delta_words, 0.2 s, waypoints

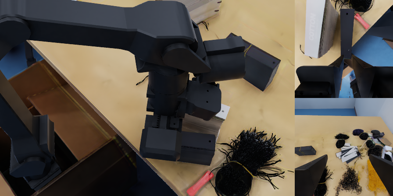R 328 427 220, 58 62 53, 69 -2 -73, 86. L 30 597 325, 0 100 1, -13 1 -99, 16. Camera 725, 0 84 54, 100 0 0

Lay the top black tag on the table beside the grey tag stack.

L right 3 down 22 away 1 tipaway 0 close 3
